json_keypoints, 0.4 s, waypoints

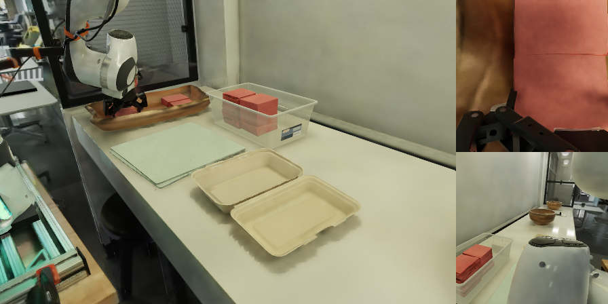R 448 380 26, 8 46 -88, 98 -18 0, 88. Camera 25 -689 409, 58 68 -45, 75 -66 -5
{"arm": {"points": [438.1, 325.4, 131.8, 394.6, 390.1, 25.6, 501.2, 370.9, 25.6]}}

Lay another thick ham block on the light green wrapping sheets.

{"arm": {"points": [438.3, 325.4, 131.6, 414.8, 386.5, 25.4, 481.8, 374.5, 25.5]}}
